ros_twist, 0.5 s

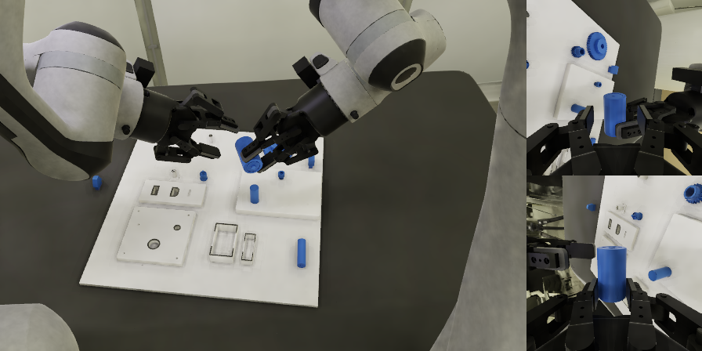R 407 -72 129, -11 81 -57, 8 -57 -82, 30. L 436 -14 153, 11 -81 -58, 8 -57 82, 50. Camera -151 5 702, 67 -10 -74, -15 -99 0

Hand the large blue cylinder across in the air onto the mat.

right_twist: {linear: {x: -0.002, y: 0.000, z: 0.003}, angular: {x: 0.01, y: 0.00, z: 0.00}}
right_gripper: {position: 0.000}
left_twist: {linear: {x: 0.002, y: -0.012, z: -0.010}, angular: {x: 0.00, y: 0.00, z: 0.00}}
left_gripper: {position: 0.050}
